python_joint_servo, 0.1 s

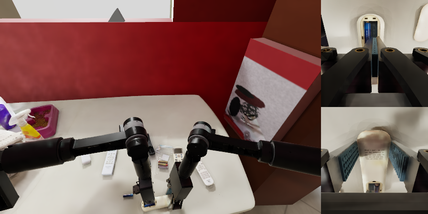R joints -23 74 -83 75 72 147, 358 -38 20, -4 19 -98, -99 -17 1, 43. L joints 16 81 -82 105 -83 6, 350 43 47, 1 -5 -100, 99 17 0, 0. Torso joints 270. Base. Camera 108 1 730, 77 0 -64, 0 -100 0
right.servo_j([-0.398, 1.288, -1.453, 1.313, 1.257, 2.572])
right.gripper.move(0.043)
left.servo_j([0.277, 1.418, -1.438, 1.831, -1.442, 0.103])
left.gripper.move(0.000)
torso.move(0.270)
base.move(0.000, 0.000, 0.000)

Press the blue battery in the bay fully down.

right.servo_j([-0.396, 1.275, -1.462, 1.312, 1.257, 2.570])
right.gripper.move(0.000)
left.servo_j([0.287, 1.414, -1.443, 1.839, -1.438, 0.106])
